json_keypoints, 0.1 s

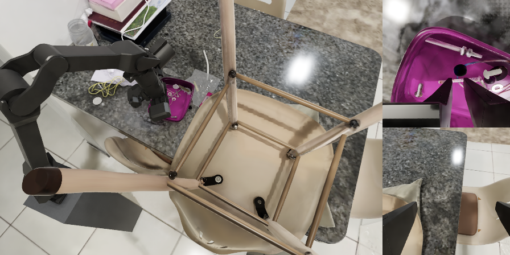R 348 -391 277, 76 2 -65, 2 -100 0, 86. L 372 222 26, 13 -21 -97, 84 54 0, 10. Camera 21 -10 648, 43 17 -89, 36 -93 0
{"right": {"points": [256.6, -392.8, 355.3, 346.3, -337.9, 276.9, 348.9, -443.9, 277.3]}, "left": {"points": [356.2, 247.1, 142.7, 384.6, 230.4, 26.3, 359.2, 214.2, 26.3]}}

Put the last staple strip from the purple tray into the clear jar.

{"right": {"points": [256.5, -392.8, 355.2, 346.4, -337.9, 277.0, 348.9, -443.9, 277.3]}, "left": {"points": [356.5, 248.1, 144.4, 381.9, 229.2, 28.0, 361.8, 216.8, 28.0]}}
